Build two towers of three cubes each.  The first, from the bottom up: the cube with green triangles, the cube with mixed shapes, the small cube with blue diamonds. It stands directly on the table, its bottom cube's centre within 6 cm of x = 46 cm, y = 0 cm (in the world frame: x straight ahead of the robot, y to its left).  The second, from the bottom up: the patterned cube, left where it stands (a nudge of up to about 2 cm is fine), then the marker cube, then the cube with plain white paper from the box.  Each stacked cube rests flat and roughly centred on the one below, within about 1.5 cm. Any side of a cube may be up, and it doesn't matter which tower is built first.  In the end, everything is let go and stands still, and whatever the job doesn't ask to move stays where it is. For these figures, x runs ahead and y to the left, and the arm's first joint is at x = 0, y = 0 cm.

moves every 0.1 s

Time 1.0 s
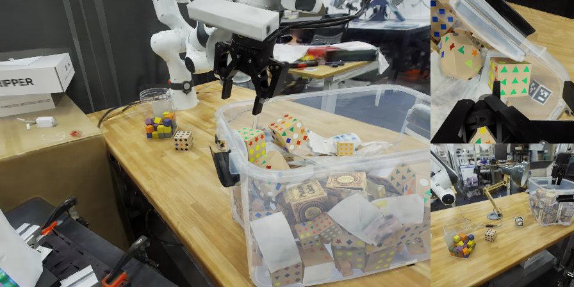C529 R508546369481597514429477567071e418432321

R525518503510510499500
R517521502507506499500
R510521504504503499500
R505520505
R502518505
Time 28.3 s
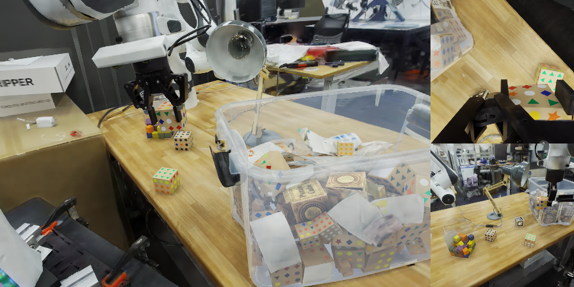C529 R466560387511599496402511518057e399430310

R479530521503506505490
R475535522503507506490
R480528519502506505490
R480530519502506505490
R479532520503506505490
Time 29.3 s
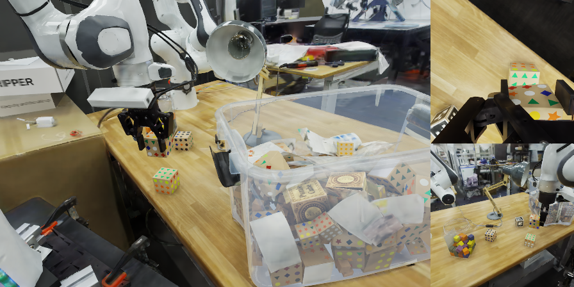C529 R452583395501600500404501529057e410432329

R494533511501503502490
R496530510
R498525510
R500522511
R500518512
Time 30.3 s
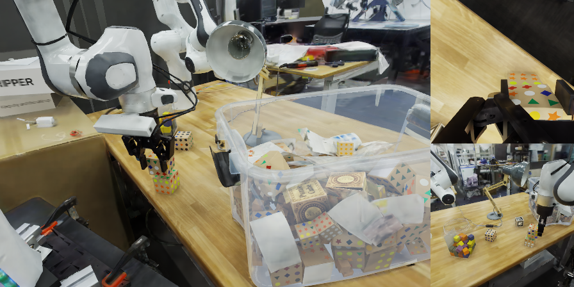C529 R451597395500600500405500531057e418437343

R500511511
R500509511
R501509511
R501507511
R501505511
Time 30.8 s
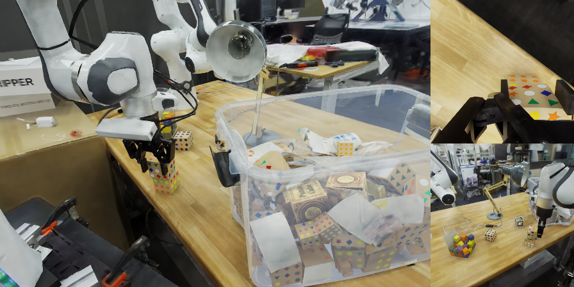C529 R451599395500600500405500531056e420438345

R501503510
R500502510
R500502508
R500502505
R501502502
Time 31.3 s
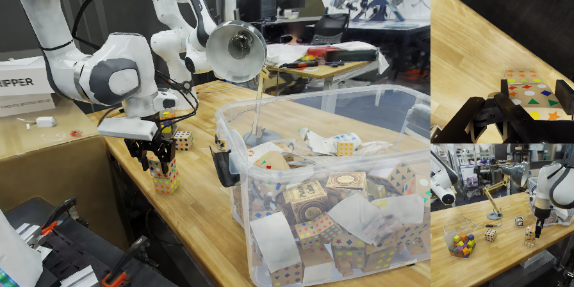C529 R450600398500600500405499533056e420439347

hold
hold
hold
hold
hold
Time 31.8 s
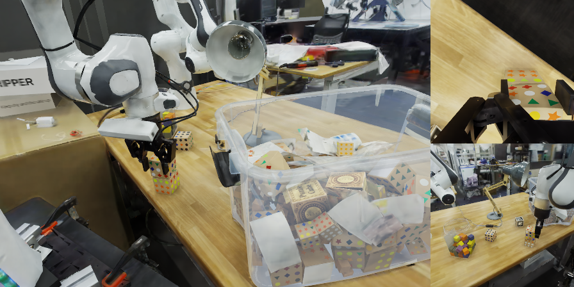C529 R451600398499600500405499532056e421439347

hold
hold
hold
hold
hold
R500499499500500500531
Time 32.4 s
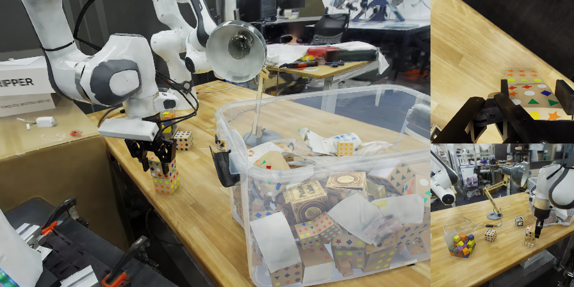C529 R451600398499600500405499532056e421439347

R500499499500500500531
R500499499500500500531
R500499499500500500524
R500482499500500500515
R500465499500500500506
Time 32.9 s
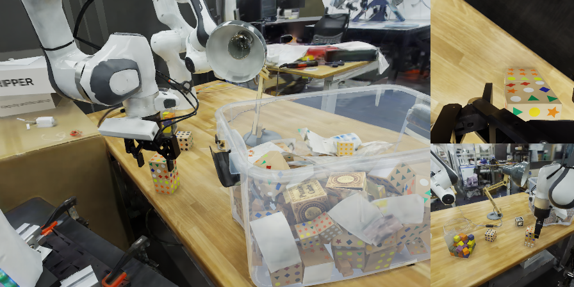C529 R451599399500600501405499532088e420438345

R502450498
R503440495
R514434492
R523433489498499500500
R533433488
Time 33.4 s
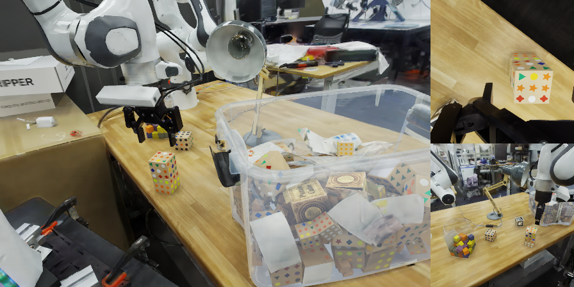C529 R456579399500600502405499532088e411432330

R539434489497499500500
R543436490496498499500
R545437491496498499500
R548442490495498499500
R552446488495498499500
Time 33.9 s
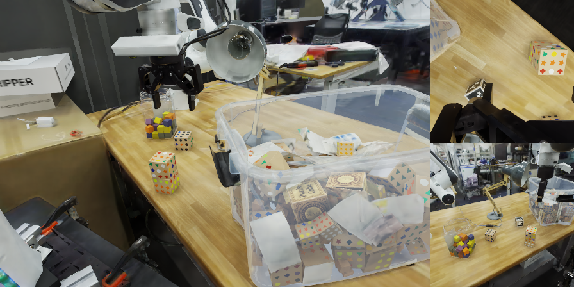C529 R472555397500600501405500530088e405430318

R552457487495498499500
R551467486495499499500
R548475486495499499500
R534486490495499500500
R536493490494499500489
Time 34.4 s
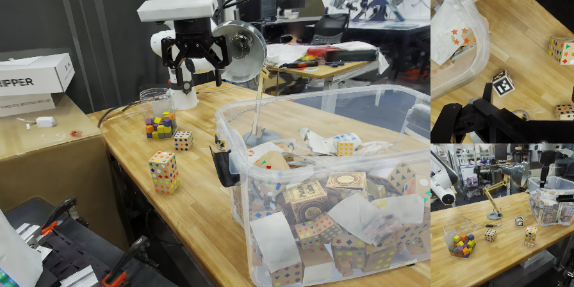C529 R488543394501600501404500529086e407430317

R540496489494499500489
R548496487494499500492
R539498489494499500500
R541501488494500500493
R543503488494499500493
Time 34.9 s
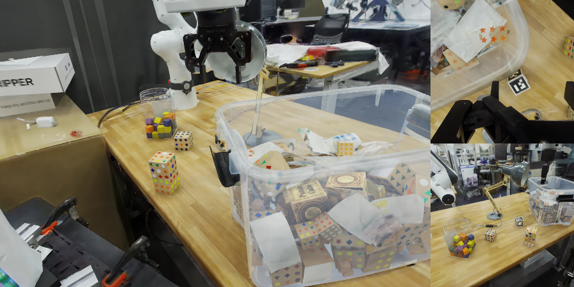C529 R500540390501600500404501528072e412431321

R549504485494499500495
R539504488494500500500
R540505488494500500493
R542506488494500500493
R548506487494499501493
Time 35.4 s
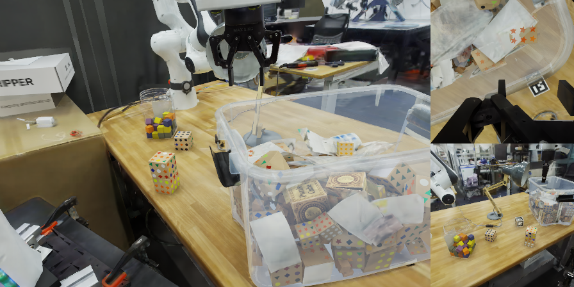C529 R514540386503600499404503528061e418433326

R538506489495500501500
R540508490495500501489
R541509491496500501489
R547509491496500502491
R537509493496500502500
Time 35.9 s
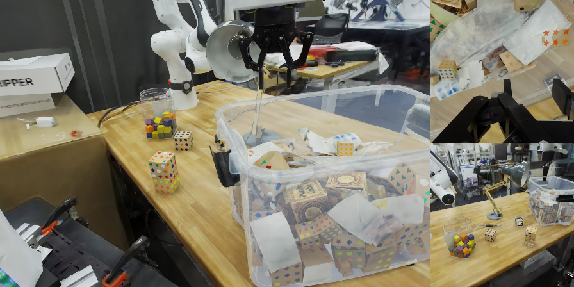C529 R529541382504600497404505527050e426436331

R539511494496500502500
R541513496496500502500
R547514495496500502500
R537512496496500502500
R539515498496500502500
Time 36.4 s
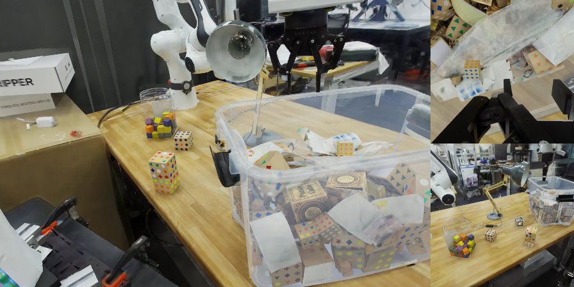C529 R542544380504600495404505526050e435441337

R541517501496500502500
R547519501496500502500
R537517501497500502500
R539521501497500502500
R540524503496500502500
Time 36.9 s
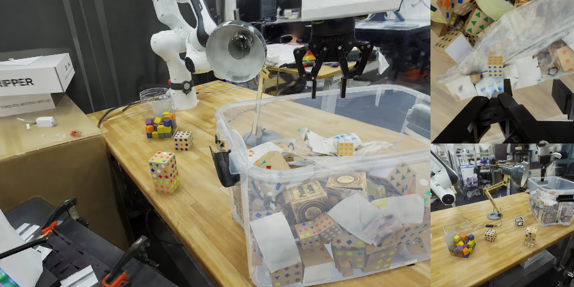C529 R555548379504600495403506525050e444448342

R541525503496500502500
R534523504497500502500
R525527503497500502500
R516529502497500502500
R510528501498500502500
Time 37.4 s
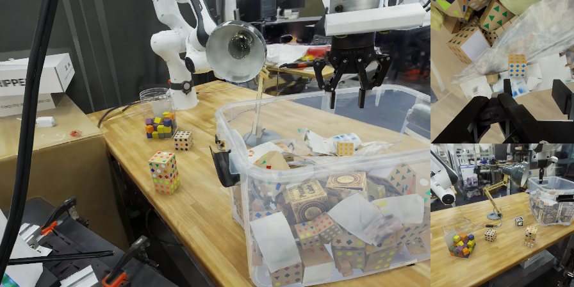C529 R565554380504600493403506525050e452456346

R507526501
R507523501
R507521502
R507520502
R507519502
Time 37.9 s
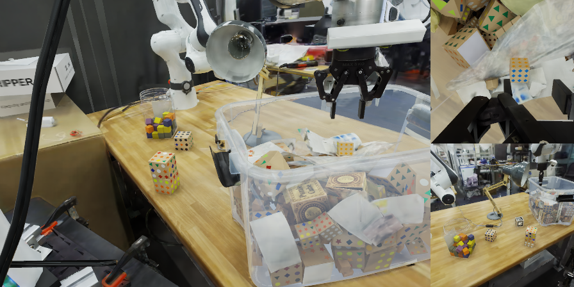C529 R565560379503600492403505525050e454459347

R507519502
R507519502
R506516503
R505513503
R505511503
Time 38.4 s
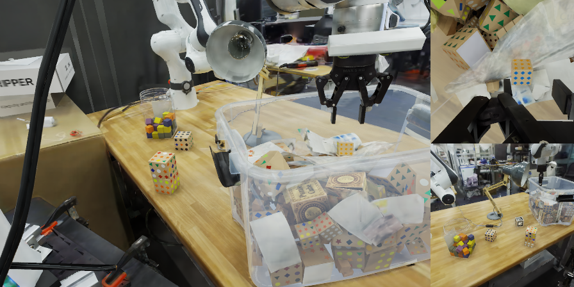C529 R566562379503600492403505525050e455460347

R505510503
R504510502
R504510502
R504509502
R503507501
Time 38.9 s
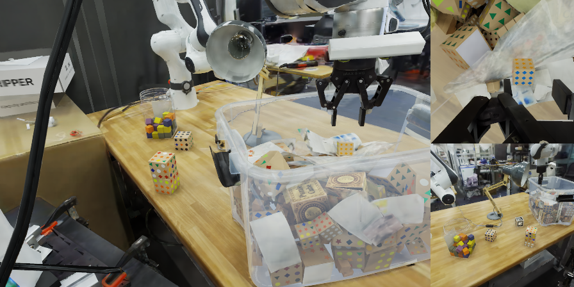C529 R567564379503600492403505524050e456461348

R502503501
hold
hold
R499498500
R499499499
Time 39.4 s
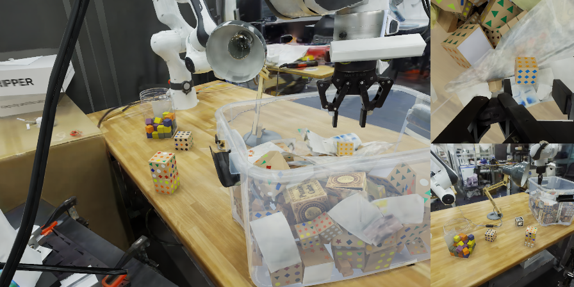C529 R568565380503600492403505524050e457462348

R498499499
R498499499
R498499499
R498499499
R498499499
R498499499
R498511497499501499500
R498520496
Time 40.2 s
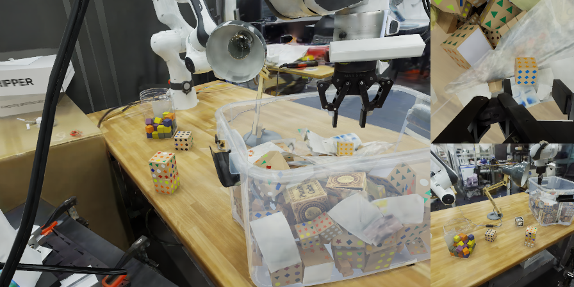C529 R567566380503600492403505525050e457462348

R498521496498501499500
R500524496
R501523497
R502521497
R502516498
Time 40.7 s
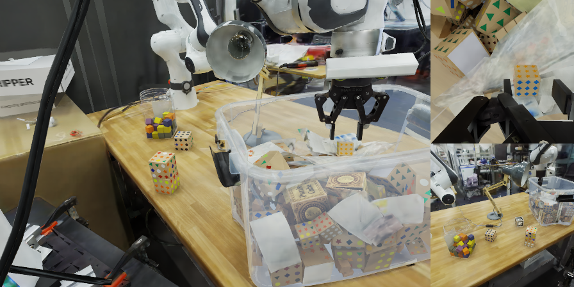C529 R567573379503600491404505526050e458464349

R502513498
R502512498
R502512498
R502513498
R502514498
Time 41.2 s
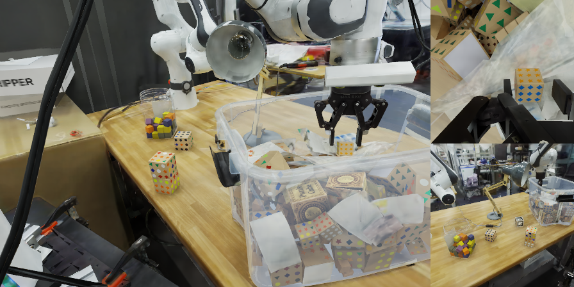C529 R567576378503599490404505526050e459466349

R502513498
R502510498
R502506498
R502504499
R502503499
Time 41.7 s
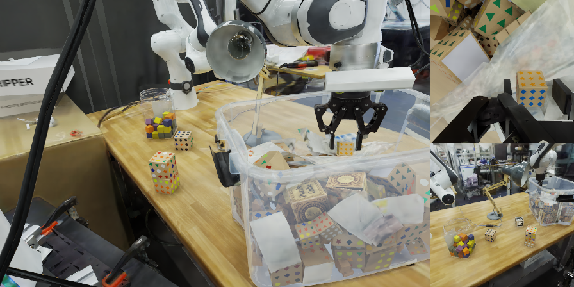C529 R567578378503599490404506526050e460467350

R501503499
R500503499
R500502499500499499460
R500501500500499499460
R500500500500499500460
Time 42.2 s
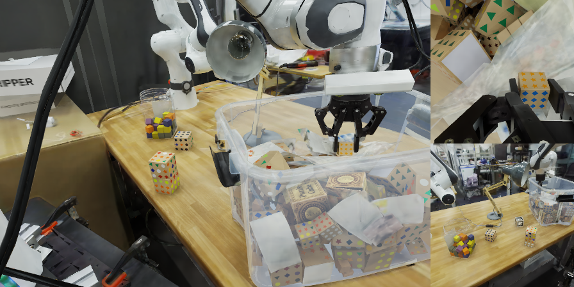C529 R568579378504599491404507526034e460467350

R499499499500499500462
R500499499499499500470
R500499499499499500470
R500499499500499500470
hold
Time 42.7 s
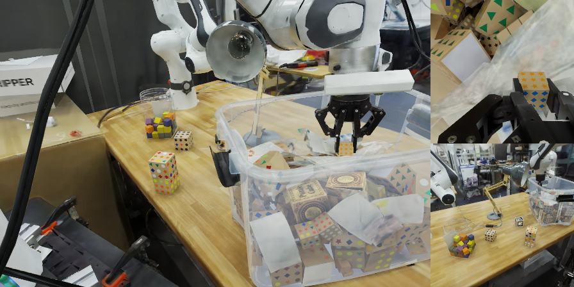C529 R568579378505599490404507526029e460467350

hold
hold
hold
hold
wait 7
R498482501
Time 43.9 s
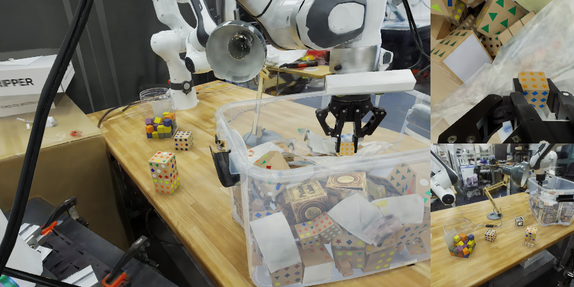C529 R568579378505599490403507525029e459466349

R498465501
R491451499500503500490
R482443497500505501490
R464444493501512499490
R449448491501519498490
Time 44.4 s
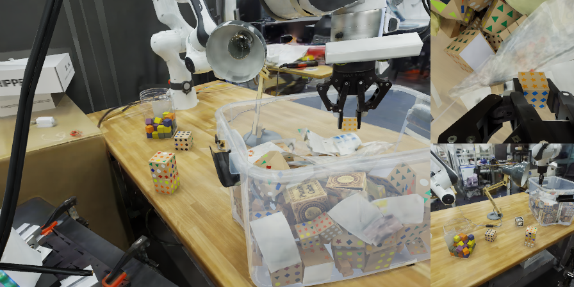C529 R566562378507600493405509530029e453457346

R435453490502524497490
R428456491503525496490
R431463494503524496490
R436469497503521496490
R443473500503520496490
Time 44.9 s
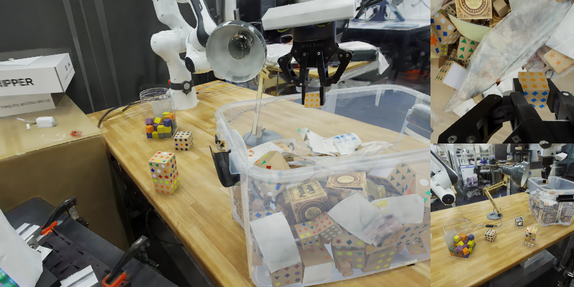C529 R544547376508599493416511553029e435441337

R461483500502515496490
R465484502503515496490
R465484505503517495490
R462482507503519495490
R458481512503519495490
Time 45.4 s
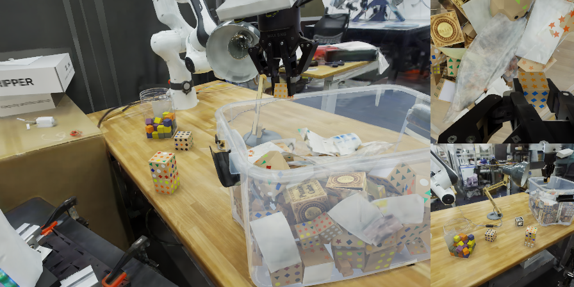C529 R529542378511599494427512568029e423435329

R456480514504519495490
R455481516504519495490
R468485511503515496490
R468488512503515495490
R467491513503517495490
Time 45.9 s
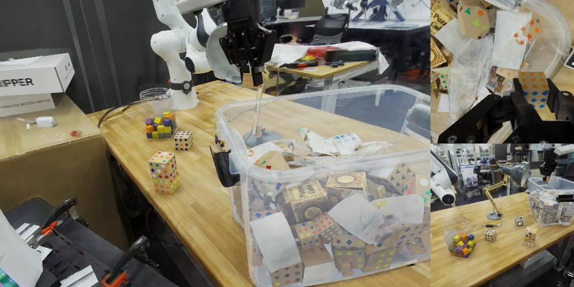C529 R514538383514599495441512580029e414431321

R462492516503519495490
R472493513503515496490
R471496513503515496490
R470499513504517495490
R465502515504519495490
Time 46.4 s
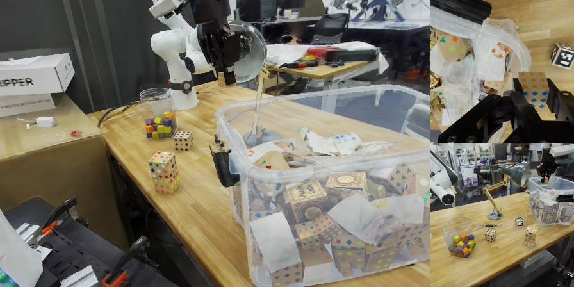C529 R501538388517598495456512589029e408431316

R462507517504520495490
R461510517504520495490
R463512516504520495490
R465516515504520494490
R467519515504520494490
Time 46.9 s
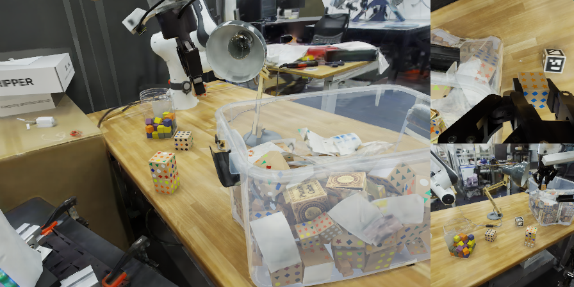C529 R485545394521598494476511596029e403430314

R468522515504520495490
R479514511504515496490
R480515512504515496490
R479518513504517496490
R474523516504518496490
